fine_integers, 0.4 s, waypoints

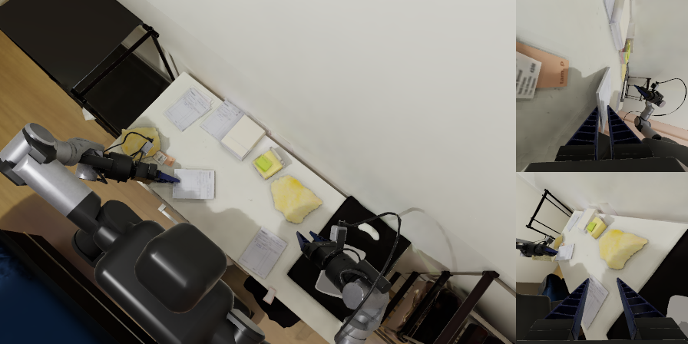R 349 -189 105, 23 79 -57, 57 -58 -58, 54. L 217 258 37, 51 -75 -43, 24 -35 90, 18. Camera 166 -156 1332, 19 16 -97, 64 -77 0
34929,-18925,10521,-21685,-5690,-5989,5368,21666,25843,3698,19420,6013,3784,1768

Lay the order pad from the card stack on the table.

39812,-8288,10368,-21033,-10509,-6609,5390,21088,26729,2243,20544,6347,3517,2852
